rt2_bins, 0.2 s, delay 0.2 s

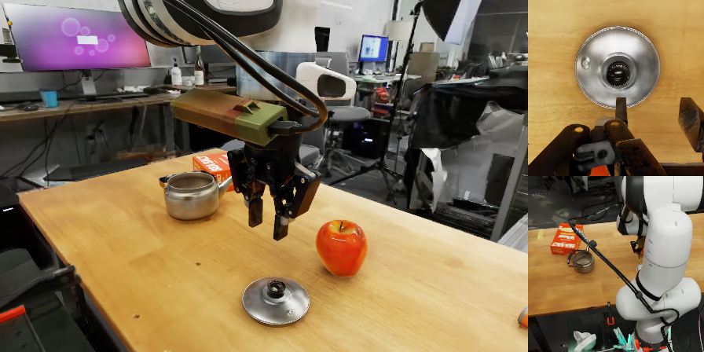R 418 -66 118, -2 1 -100, -3 100 1, 38. Camera 140 -332 338, 66 66 -36, 71 -71 2

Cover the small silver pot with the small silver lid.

0 128 126 118 127 128 128 101
